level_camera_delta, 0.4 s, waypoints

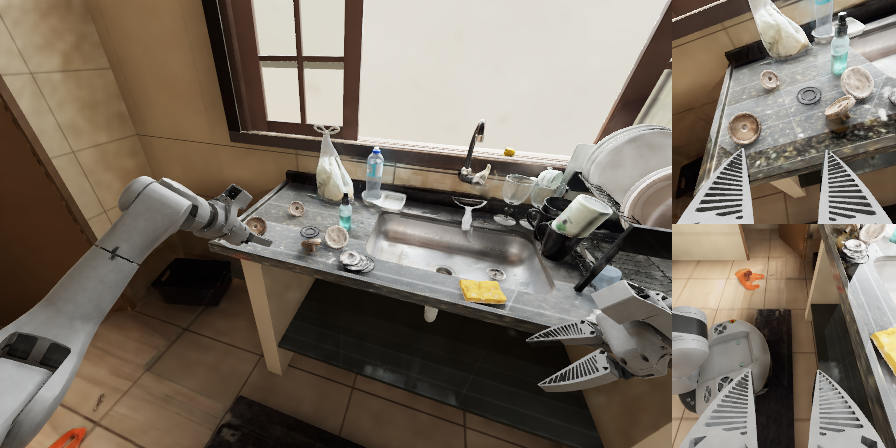R 399 506 292, -54 82 18, 33 0 94, 82. L -241 472 665, 18 69 70, 84 26 -47, 98. Base. Camera 583, 0 55 84, 100 0 0

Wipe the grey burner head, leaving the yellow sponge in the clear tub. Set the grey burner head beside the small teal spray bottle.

R500500500500500500502 L500500500500500500502 B516490512
